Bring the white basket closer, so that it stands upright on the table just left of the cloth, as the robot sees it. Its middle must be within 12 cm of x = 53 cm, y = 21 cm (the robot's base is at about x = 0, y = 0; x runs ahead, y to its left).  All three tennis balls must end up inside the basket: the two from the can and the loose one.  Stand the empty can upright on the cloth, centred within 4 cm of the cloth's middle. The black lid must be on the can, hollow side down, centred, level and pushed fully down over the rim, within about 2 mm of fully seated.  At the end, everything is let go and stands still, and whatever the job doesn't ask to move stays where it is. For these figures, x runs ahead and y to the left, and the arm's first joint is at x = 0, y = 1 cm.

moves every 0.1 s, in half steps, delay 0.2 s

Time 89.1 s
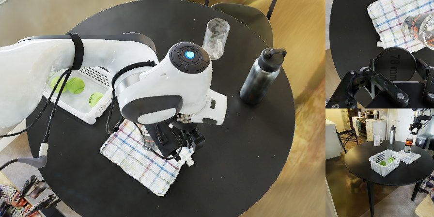C564 R512679318503600499446503584078e401581277

R445486536502492506490
R452490529500494507490
R453492526500496507490
R456492524499496506490
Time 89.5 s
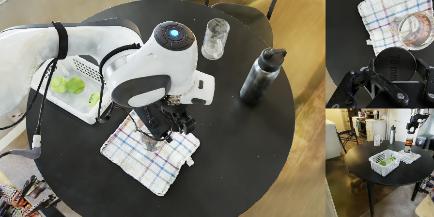C564 R506676327503600500441502581078e399580277

R463492517
R467494512
R470494510
R470496510
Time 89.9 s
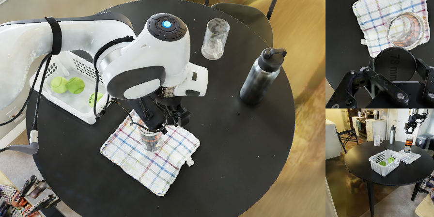C564 R503676332503600500440502580078e398579277

R470496510
R469496511
R470496510
R474496505
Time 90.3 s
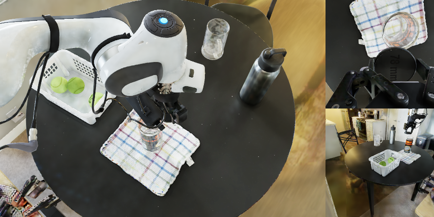C564 R501676333502600500440502580078e397579277

R478496500
R481494496
R482494495
R483494496
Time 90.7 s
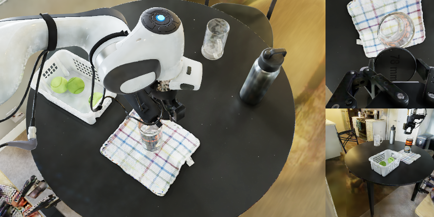C564 R500676335502600500439502580078e397579277

R486496497
R491498497
R493500497
R496504498
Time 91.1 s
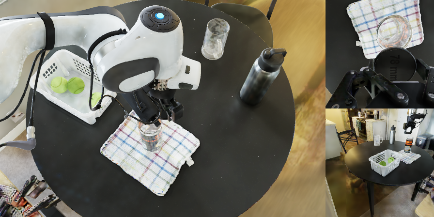C564 R499675335501600499440501580078e397579277

R498504497
R498504497
R499504498
hold
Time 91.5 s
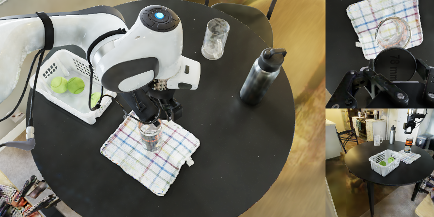C564 R498675335500600499440501580078e397579276

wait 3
R498502497502498499490
R494504494
R493504493
R490504492
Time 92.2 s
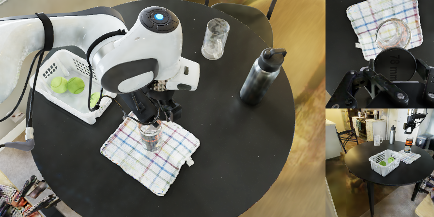C564 R497676334500600499439501580078e396578276

R489504490
R489504490
R489504490
R489504490
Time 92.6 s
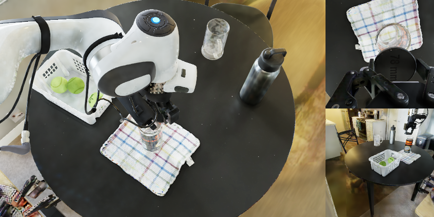C564 R496676333500600499439501579078e396578274

R490504492
R489504490
R489504490
R489504490
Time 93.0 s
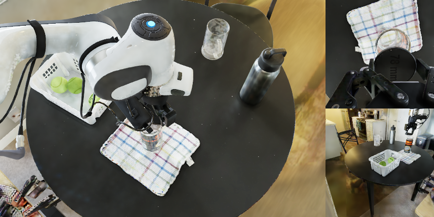C564 R494677331500600499439501579078e395576272

R489504490
R489504490
R492502491
R492504491
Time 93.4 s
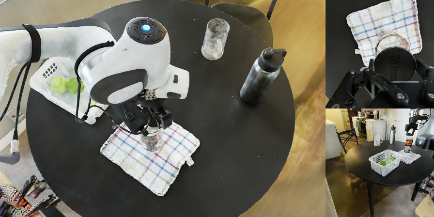C564 R491678330500600499439501579078e394575269

R492504491
R493506493
R493508493
R496512493
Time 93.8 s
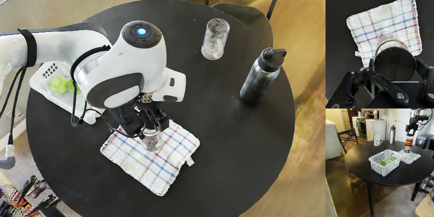C564 R490679329500600499439501579078e394574267

R499512496
R501508497
R504502499
R506498501
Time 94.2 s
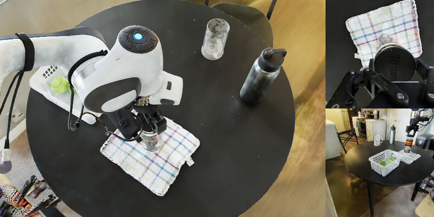C564 R488681327499600499439500579078e393574266

R507498500
R507498500
R507498500
R504506499
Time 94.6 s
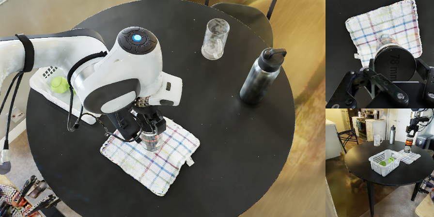C564 R488681328500600500439500579078e393574266

R503512501
R500514500
R500518500
R501520502
